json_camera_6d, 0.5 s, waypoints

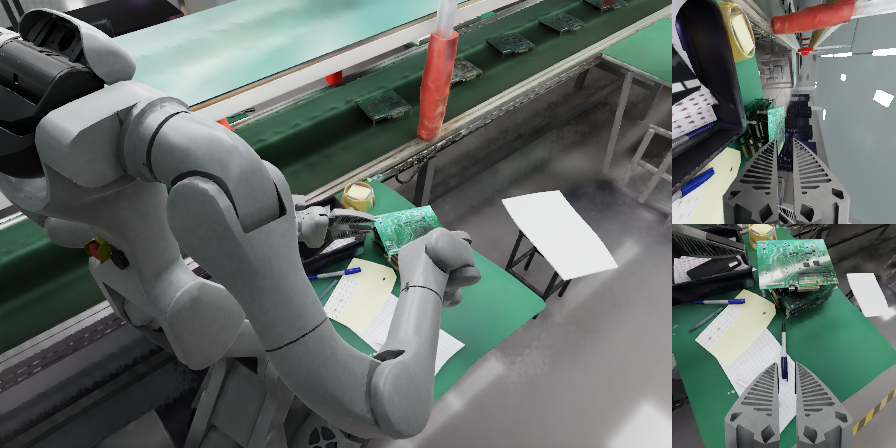R 200 188 1141, 1 39 92, 99 -14 4, 30. L 78 0 1251, 95 -2 31, 20 -71 -67, 25. Camera 1046, 0 -69 -73
{"right": {"position": [0.200, 0.188, 1.141], "rotation": [-0.144, -0.910, 0.389, 0.989, -0.138, 0.043], "gripper": 0.030}, "left": {"position": [0.078, 0.000, 1.251], "rotation": [-0.236, -0.700, 0.675, 0.198, -0.714, -0.671], "gripper": 0.025}}

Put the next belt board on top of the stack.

{"right": {"position": [0.200, 0.188, 1.141], "rotation": [-0.145, -0.909, 0.390, 0.989, -0.139, 0.045], "gripper": 0.030}, "left": {"position": [0.047, -0.016, 1.224], "rotation": [-0.234, -0.696, 0.678, 0.203, -0.717, -0.667], "gripper": 0.028}}
